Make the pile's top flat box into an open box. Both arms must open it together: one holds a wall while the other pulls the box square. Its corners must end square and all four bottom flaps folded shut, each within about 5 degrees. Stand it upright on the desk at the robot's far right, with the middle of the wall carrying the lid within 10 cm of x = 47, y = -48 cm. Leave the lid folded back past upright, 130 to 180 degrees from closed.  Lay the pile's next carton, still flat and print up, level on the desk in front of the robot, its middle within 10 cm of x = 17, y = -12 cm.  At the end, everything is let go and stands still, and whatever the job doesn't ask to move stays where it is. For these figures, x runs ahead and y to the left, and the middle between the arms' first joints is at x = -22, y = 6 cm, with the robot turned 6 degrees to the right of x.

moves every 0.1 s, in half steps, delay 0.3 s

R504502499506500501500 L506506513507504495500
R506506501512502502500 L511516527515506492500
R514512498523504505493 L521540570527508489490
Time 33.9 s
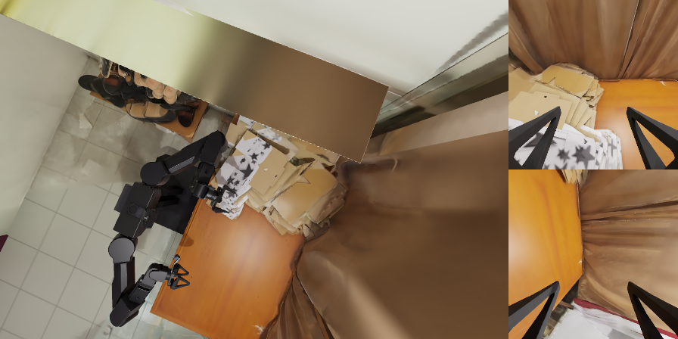C586 R413818132588534466531406486099e323815086 L470808230586532461458501409099e448803313

R522516501533504508493 L522548590540516481490
R526516501537506509490 L517558619543514476486
R527516503539508509494e520494499 L511562622545514476492
R527512507539508509491e522488499 L506574624548512478488
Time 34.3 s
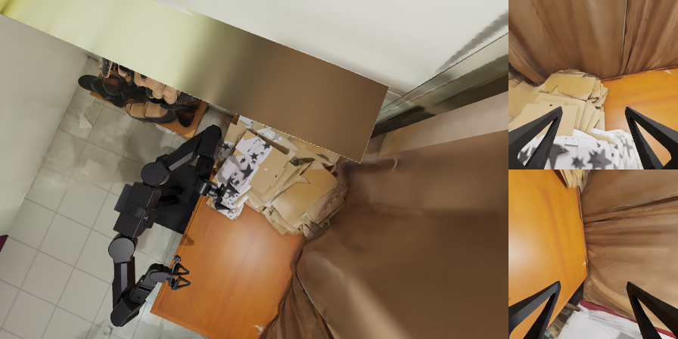C586 R414819132587539469532409475095e324815086 L473812235585529457450520416092e438808326

R523508509536506512494 L504582628550510478492
R528496515537506507491 L492594628552510479487
R528494517537506505494 L480600628550510480492
R529486519537506505491e532486500 L463604624550510482488
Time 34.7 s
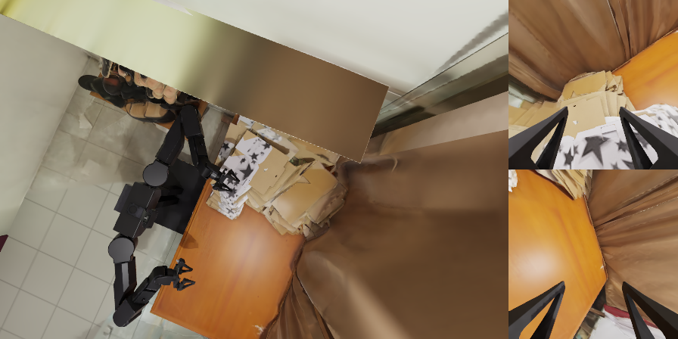C586 R418822133582552477537420452084e328814086 L473820252584524451446553434077e411805349

R527484521537508505494e530478500 L451610623552510483492
R527480521533508508491 L434606617550512482487
R526484531535504510494 L426608614550510482492
R528474531537506505491 L415608606549508486488
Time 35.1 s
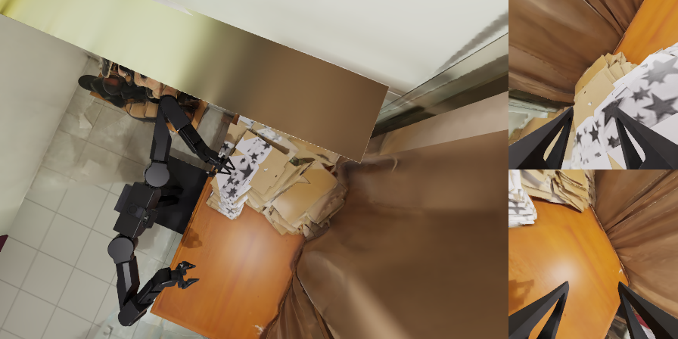C586 R423822138578562491538442428070e335815086 L466838275581522446457586471058e388791355

R526468527535506504494e531476504 L409604596547510486493
R519472520524504501495e516466502 L429578578535506491493
R513480508512504502500 L454560564524498497500
R507496507508502503500 L479526537514498496500
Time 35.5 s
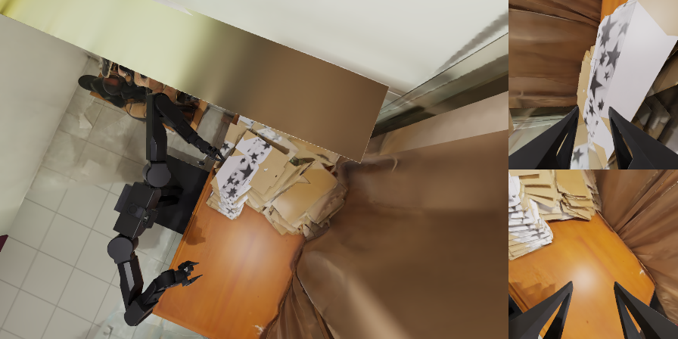C586 R427819144573568506538466414059e342814087 L450855292578524443476597508042e383784354

R506496503 L493514521504496503500
L500502514
L502500512
L503500512e504496498
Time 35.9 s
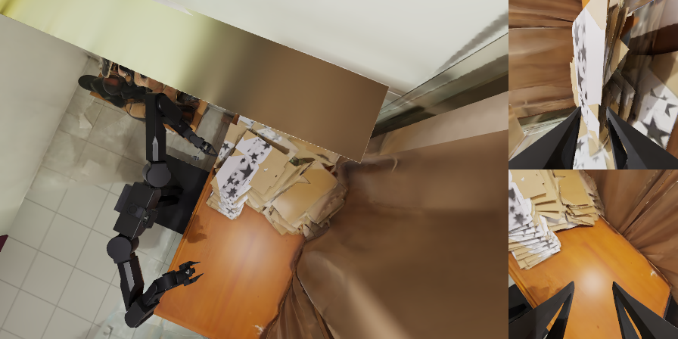C586 R429816147573568511537475410056e345810087 L441864300578529444480596521037e384785355

L503500512
L499502508
L501500504
hold
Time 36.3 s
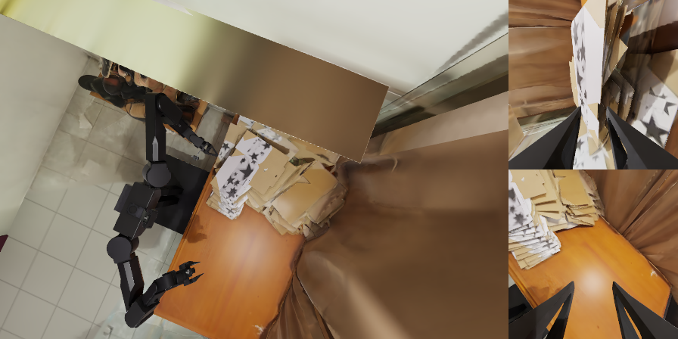C586 R429816147573568511537475410056e345810087 L441864300578529445479595522037e384785355

hold
hold
hold
hold
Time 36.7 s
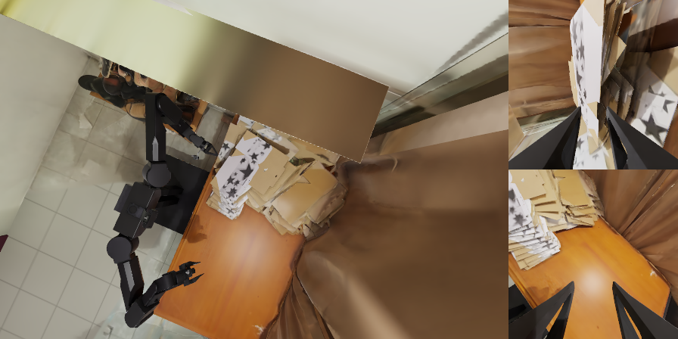C586 R430816146573568511536475410056e345810087 L441864301578530445479595522037e384784354

R502502504504500501500 L509508495
R503502506508500503500 L519514490500498498500
R508506513515502504500 L539526473498500496500
R512508519521502505500e508492501 L552536451493504495500e582558496
R513510525525502505500e510494503 L559528444491506493500e582558492
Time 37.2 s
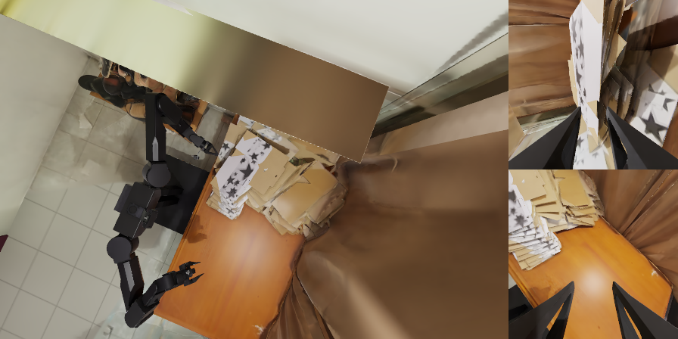C586 R430816147572568512536477410056e345810087 L442865302579530447479595522037e385785354

R512510513523506507500 L554524449493506495500
R512506519525502507500 L544512466493502491500
R517504520525502505500 L538502469490504485500
R515512520527504507500 L523492475485506478494
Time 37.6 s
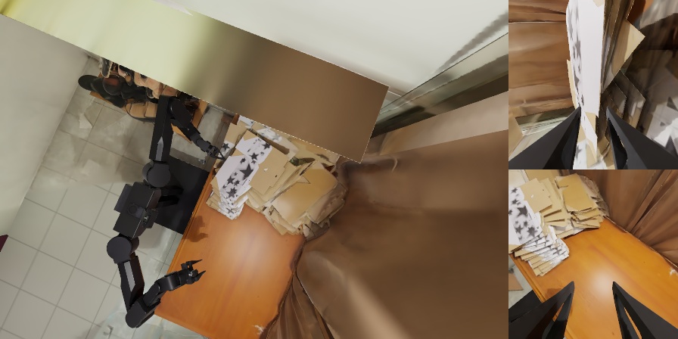C586 R432817149571568519535490407056e346809087 L450869296580526446482597519037e396793354

R513512521527504507500 L512484482482506472494
R513508521527502507500 L503492494483504476478
R515508520527502507500 L501490496483504476481
R518506518527504507500 L499488494487504479483
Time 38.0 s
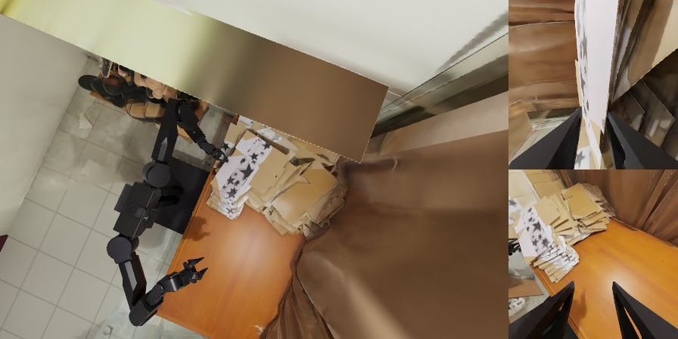C586 R434817153569566531531511406056e350812088 L457868291582510444495599511033e405801352

R516506518529504506500 L499486494490504483494
R516504518529504506500 L495460495490504487493
R516504514527502509500 L493442493493504491500
R516502516527502507500 L493422475489500489500
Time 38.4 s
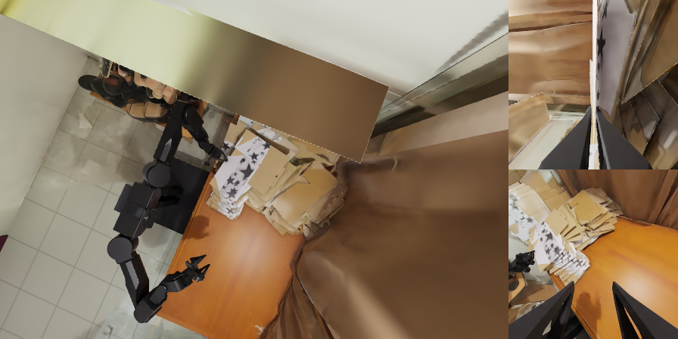C586 R437817157567562541528530409056e354816089 L456865292582491443511599500004e410806350

R518502512529504506500 L492410453484500488500
R516504514529504506500 L498420404482508488498
R519502510527504507500 L500430377482508488498e531518488
R518498512527502507500 L504436360480510486498
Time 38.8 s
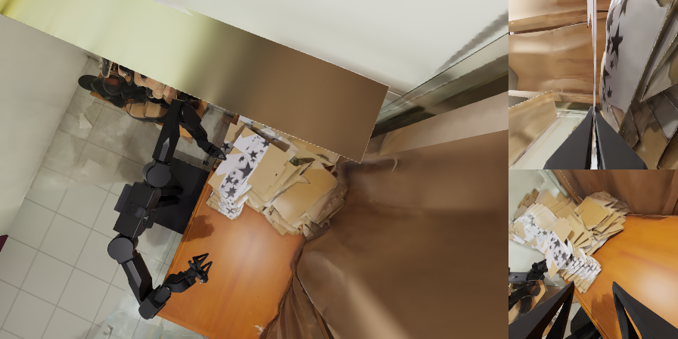C586 R440816160566556550525547415056e357822091 L455857292582485444517599498002e407803351

R519498508529504508500 L497448351481514492498
R519500508529504508500 L496450359483512492498
R519500508529504506500 L499430363480510486498
R519498506529504506500 L496430359480512486498
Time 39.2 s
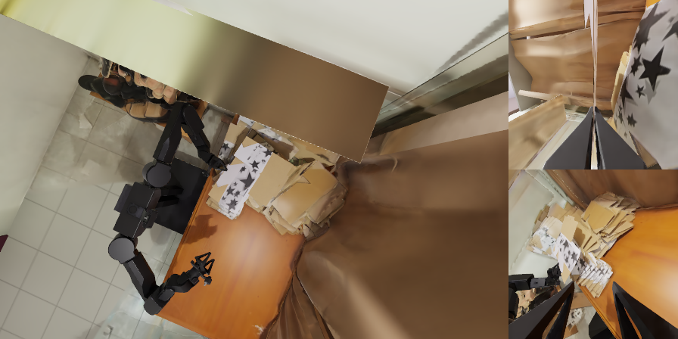C586 R444814162565548558520563425056e361828093 L458847273580476445524597493002e411806349

R519498504529504508500 L494434362482512488498
R520498501527504507500e530560532 L495434370482512488498
R520498501527504507500e533564538 L494436376482512488498
R515500506523502505500 L494446404487510490498
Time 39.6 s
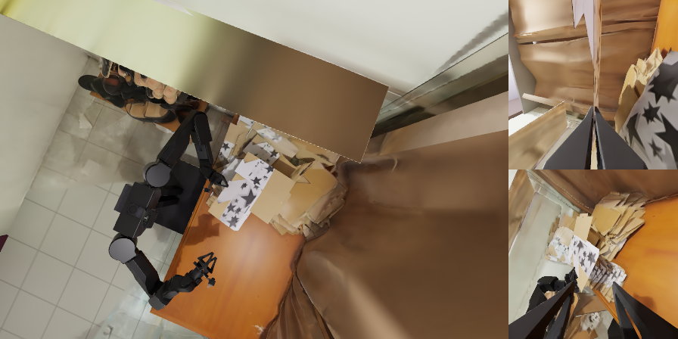C586 R447812164565539565515577438056e365834096 L460841249578468447529595487002e425816339

R508504501515502504500 L493458430489508493498
R503506496508502503500 L496470468493504495498
R502510500506500501500e503524512 L494476485495504495498
R500510500e503520510 L495480491498504496498
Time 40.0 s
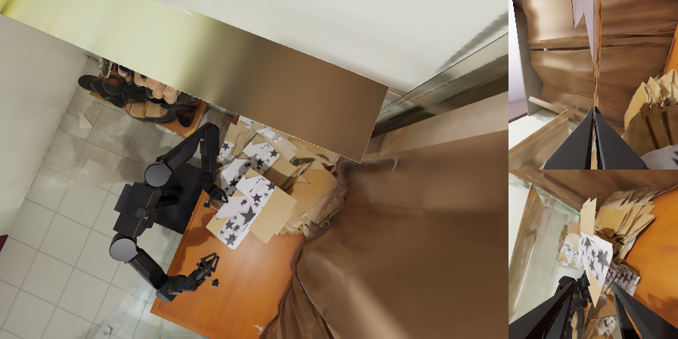C586 R451810164566532568511586450056e370842101 L461833229574461446533592478002e438824326

R500510500 L495482489
R500510500 L495480491
R500510500 L495480491497502494498
R500508500 L495486493
